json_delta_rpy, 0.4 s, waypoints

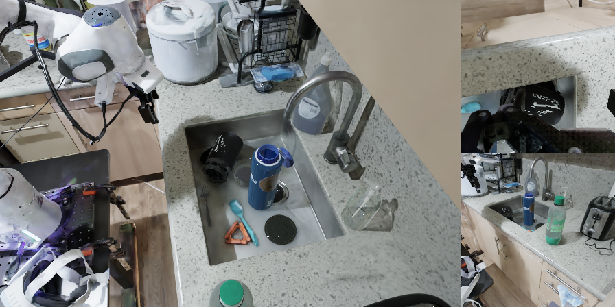R 426 154 168, 16 16 -97, 15 97 19, 88. Camera 472 -564 822, 16 60 -79, 97 -25 0

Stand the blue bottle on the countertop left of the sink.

{"arm": {"position": {"x": 71.5, "y": -57.3, "z": 6.2}, "rotation": {"roll": -3.0, "pitch": -3.9, "yaw": 4.6}}}
